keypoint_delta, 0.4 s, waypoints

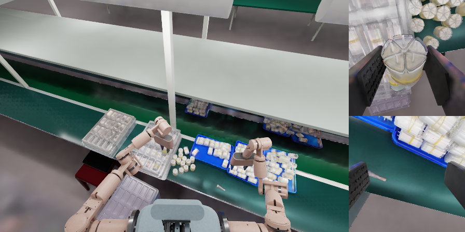R 423 1155 461, 1 100 -1, 100 -1 -3, 82. L -93 1098 582, 5 100 -6, 86 -7 -51, 40. Camera 1343, -2 77 63, 100 3 0

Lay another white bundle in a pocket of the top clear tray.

R500500500 L405541479451490450462481426
